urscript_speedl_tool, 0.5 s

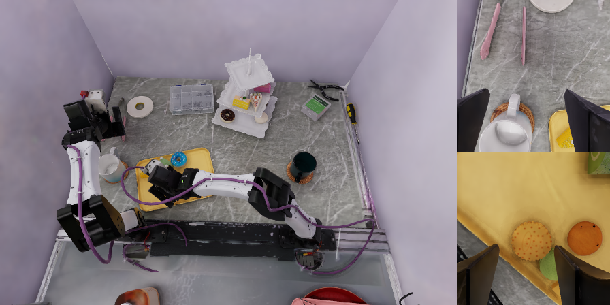R -202 924 308, -48 83 28, 53 3 84, 63. L -417 779 504, -10 64 76, 99 0 13, 82. Camera 972, 1 89 46, 100 -1 0

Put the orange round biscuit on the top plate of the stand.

speedl(in_tool([0.000, 0.001, 0.000, 0.00, 0.01, -0.01]), a=5) # right
rq_move(77) # right
speedl(in_tool([0.000, 0.000, 0.000, 0.00, 0.00, 0.00]), a=5) # left
rq_move(23) # left
